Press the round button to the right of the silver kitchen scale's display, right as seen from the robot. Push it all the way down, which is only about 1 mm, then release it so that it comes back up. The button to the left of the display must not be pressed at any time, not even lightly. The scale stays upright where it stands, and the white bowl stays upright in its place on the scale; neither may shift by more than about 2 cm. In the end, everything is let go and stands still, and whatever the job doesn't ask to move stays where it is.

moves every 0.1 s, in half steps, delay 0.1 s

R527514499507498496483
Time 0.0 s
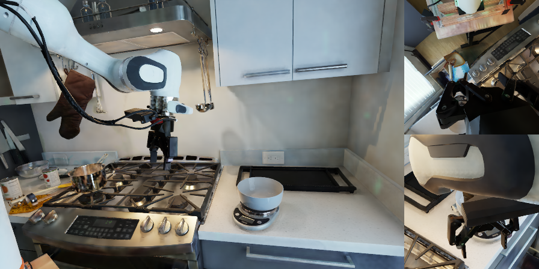C513 R461564410482598487438499578089e389459342

R553530496514496492483
R576544492521494488486
R560540489516494491495
R562542488517494490484
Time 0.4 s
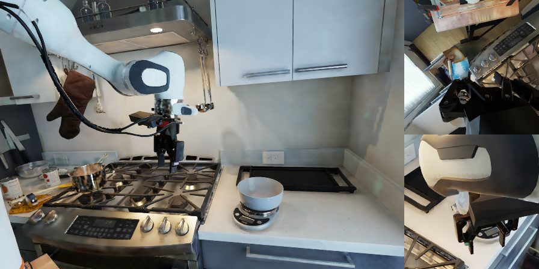C513 R468567410487599493436497577072e390460342

R565542493521494488483
R576546497525492488486
R556536494518494492500
R560540492518494492484
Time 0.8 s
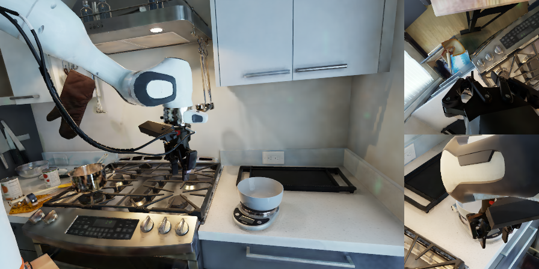C513 R478573409493600502434494575055e393460343

R565542498522494490484
R575548499525494488486
R559540495517494490495
R562542493517494490483
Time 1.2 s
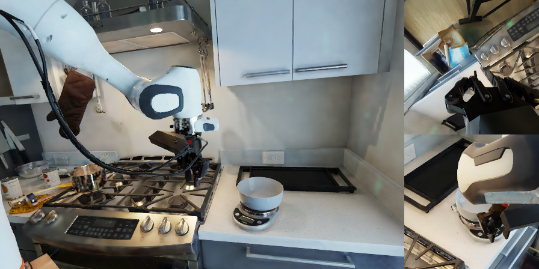C513 R488578409498599511431490572039e397460346

R567544497519494489483
R578548500524492486485
R562540495517494490495
R566542495516494489484
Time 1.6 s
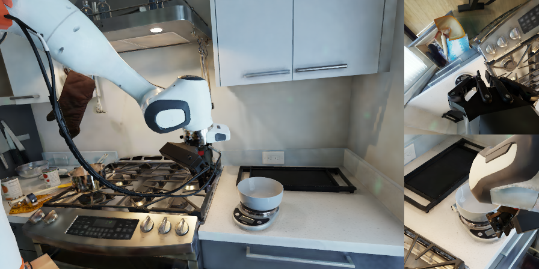C513 R497584409503598521429487569022e403462350

R573542500518494488484
R585546505522492486486
R572538501516494489495
R576542501516494487494
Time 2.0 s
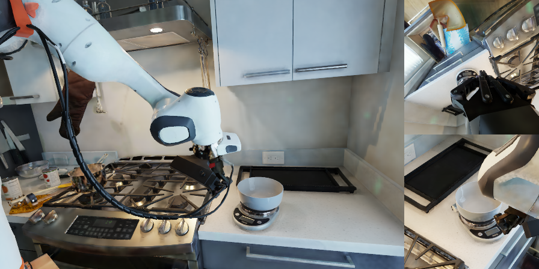C513 R505590409507595531426484566006e409464354

R581544505517494486494
R590550509521492484500
R572540506516494487500
R576546508516494487500
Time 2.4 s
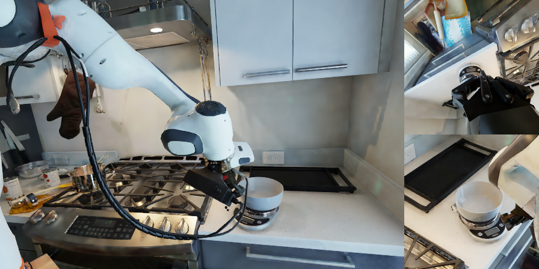C513 R515597410511591540424482562000e417468359

R579548513519492485500
R583548518521492484500
R571542513516494487500
R564540512515494489500
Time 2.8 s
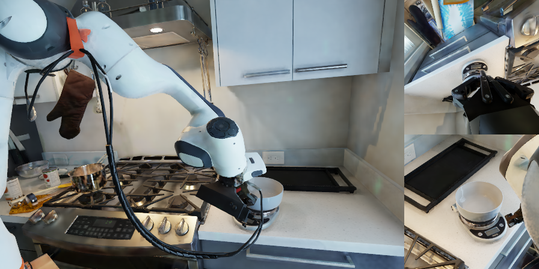C513 R524603411516586548421482559000e426473363

R555532517516494491500
R550526520516494491500
R544522517514494492500
R537518516512496493500
